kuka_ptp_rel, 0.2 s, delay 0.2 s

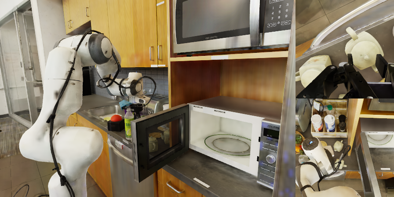R joints 32 14 -12 -116 3 129 57, 549 214 105, 0 0 -100, 61 79 0, 43. Camera -231 -559 504, 74 65 -19, 65 -76 -4

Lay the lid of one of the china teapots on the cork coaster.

PTP_REL {A1 0.01, A2 -0.08, A3 -0.02, A4 -0.05, A5 -0.02, A6 -0.03, A7 0.01}
GRIP(43.2)
